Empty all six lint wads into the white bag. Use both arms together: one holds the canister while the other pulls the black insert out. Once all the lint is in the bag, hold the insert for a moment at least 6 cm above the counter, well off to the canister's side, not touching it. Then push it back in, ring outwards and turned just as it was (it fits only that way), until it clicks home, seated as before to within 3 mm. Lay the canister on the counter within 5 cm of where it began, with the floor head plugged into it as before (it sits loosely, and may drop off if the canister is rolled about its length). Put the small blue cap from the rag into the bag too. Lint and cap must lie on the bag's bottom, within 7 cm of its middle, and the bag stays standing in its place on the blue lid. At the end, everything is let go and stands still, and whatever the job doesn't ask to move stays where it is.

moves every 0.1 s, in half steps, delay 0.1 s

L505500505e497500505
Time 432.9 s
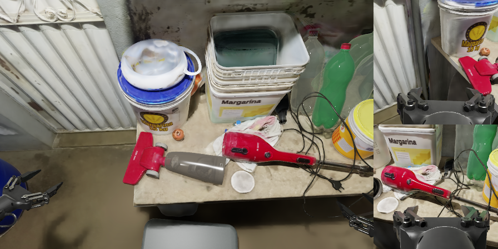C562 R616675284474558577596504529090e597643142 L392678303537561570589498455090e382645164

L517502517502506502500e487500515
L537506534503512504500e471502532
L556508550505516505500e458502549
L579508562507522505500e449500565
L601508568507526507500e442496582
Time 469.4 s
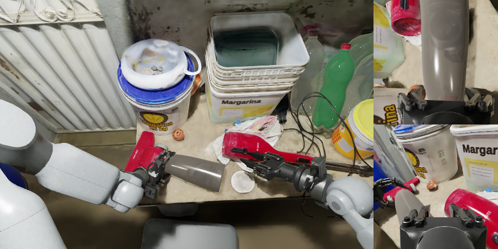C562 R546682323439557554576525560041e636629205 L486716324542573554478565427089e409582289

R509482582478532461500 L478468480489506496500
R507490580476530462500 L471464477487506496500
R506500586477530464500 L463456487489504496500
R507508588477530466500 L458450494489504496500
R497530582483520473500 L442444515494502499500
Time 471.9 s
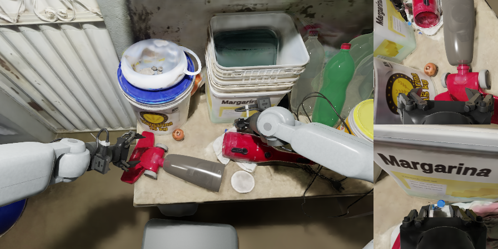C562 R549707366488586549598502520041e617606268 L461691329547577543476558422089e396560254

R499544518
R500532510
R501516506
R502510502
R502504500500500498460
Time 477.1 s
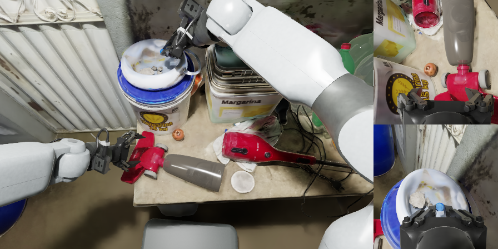C562 R475633385446574539533476591017e563567277 L461691329547577543476558422089e396560254

R459564530e483554550
R456564527
R462558524
R465552521
R474536515e489538527
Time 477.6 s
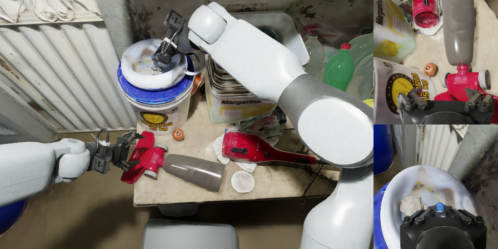C562 R466647392446575539533477591017e558577286 L461691329547577543476558422089e396560254

R484526511e500534520
R491512506
R499504504
R502500502502500500516
R502498502502500500516
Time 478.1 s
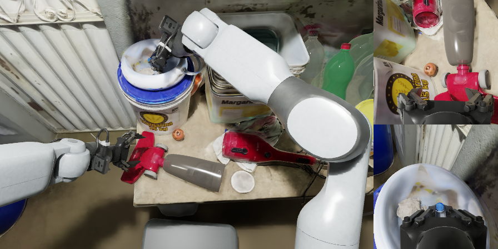C562 R463650393446575539533476591018e557581289 L461691329547577543476558422089e396560254

R502500500500500500513
hold
hold
hold
hold
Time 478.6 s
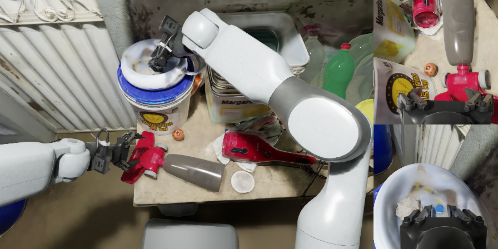C562 R464650393446575539533476591032e558580288 L461691329547577543476558422089e396560254

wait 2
R505492495
R510482490
R525458481
R538440473
R547424469
R552420464e556462461
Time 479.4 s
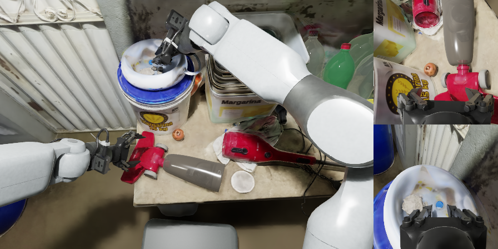C562 R470641388446575538532476592032e564575283 L461691329547577543476558422089e396560254

R555424455500504500500e560460452
R553430447498506502500
R548448442498510502500
R546462440500512502500
R531478451500508502500e528460444
